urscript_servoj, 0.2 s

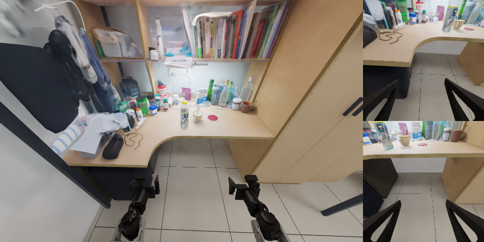R joints 30 -3 -2 126 -4 -26 0, 449 -239 24, 94 0 -35, 0 -100 -2, 89. L joints -30 2 2 -127 5 26 0, 454 234 36, 95 -2 -32, 0 -100 4, 89. Torso joints -415. Base. Camera 155 59 642, 79 0 -61, 0 -100 0
servoj([0.5315, -0.0439, -0.0399, 2.2033, -0.0759, -0.4567, 0.0023]) # right
rq_move(3) # right
servoj([-0.5220, 0.0422, 0.0337, -2.2136, 0.0937, 0.4505, -0.0005]) # left
rq_move(2) # left
set_torso([-0.415])
set_base([0.000, 0.000, 0.0000])

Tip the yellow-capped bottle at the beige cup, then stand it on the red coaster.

servoj([0.5301, -0.0439, -0.0343, 2.2033, -0.0750, -0.4567, 0.0023]) # right
